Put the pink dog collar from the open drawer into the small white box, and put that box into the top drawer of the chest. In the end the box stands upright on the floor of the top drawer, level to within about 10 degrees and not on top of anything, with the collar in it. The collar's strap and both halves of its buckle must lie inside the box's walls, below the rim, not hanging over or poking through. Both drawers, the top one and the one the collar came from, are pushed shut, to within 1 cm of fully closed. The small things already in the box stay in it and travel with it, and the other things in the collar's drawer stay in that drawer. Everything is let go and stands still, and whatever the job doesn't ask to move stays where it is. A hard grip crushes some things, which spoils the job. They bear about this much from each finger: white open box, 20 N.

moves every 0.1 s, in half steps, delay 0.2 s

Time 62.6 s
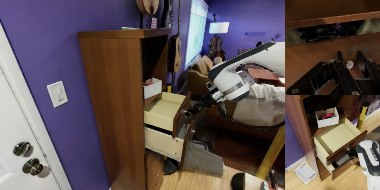C527 R563615424434571523451483414030e623508311

hold
hold
R516480489
R534458480
R537418477500504500500
R537384479500510502500
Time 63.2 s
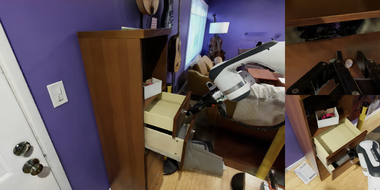C527 R564615424434572523452483414030e625508310

R512354490500516502500
R490340500500520502500
R466350518500524500500
R450366537498526498500
R433394560496526497500
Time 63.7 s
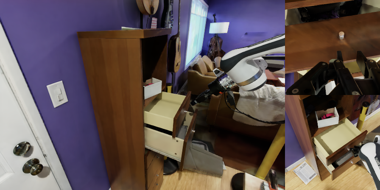C527 R567593422436572526447483417030e637507300

R421416578495526495500
R406442602495524493500
R395464620494524491500
R379484637494524491500
R366498649494526491500
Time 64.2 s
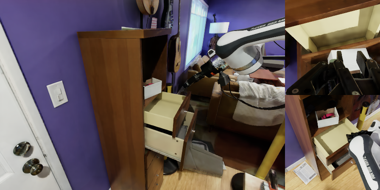C527 R555571430439571535437483424030e634507298

R361504654496524491500
R357506653496524491500
R378508633497520493500
R398510612497516495500
R431514578496510497500
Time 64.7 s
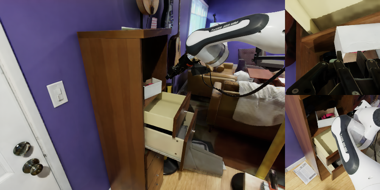C527 R535567450447574541427484434030e615509314

R459516551495506497500
R476516528495502497500
R486516518495500497500
R491516513494500499500
R491518513492500498500
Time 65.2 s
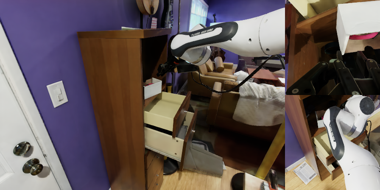C527 R525566460450574545423485438030e604514323

R492518511494502499500
R492514511
R491508504
R494502501
R496498497
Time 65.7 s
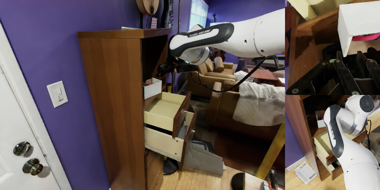C527 R525568462451576543422485439030e603516325

R501496496
R503496496
R503498495
R501498494
R501498494
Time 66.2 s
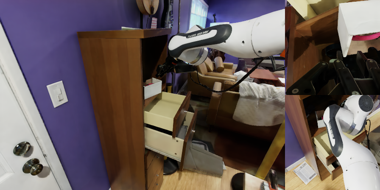C527 R524568462451576543422484439030e602516326

R501498494
R501498494
R501498494
R501500494
R503500495
R503502495
R503504496
R503504496
R501504496
R500502498
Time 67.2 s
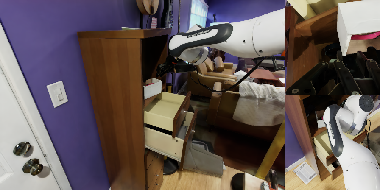C527 R524568462451576543423484439030e602516326

hold
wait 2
R488520508500498500500
R478544516500496500500
R473558523
R471564533
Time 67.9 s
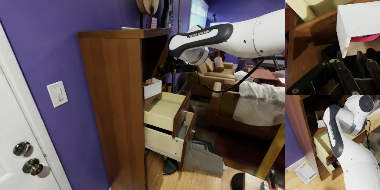C527 R524569461451576542423484439030e602516326

R473562542
R473556544506500499500
R478536540506500499500
R483520535506498499500
R486508530
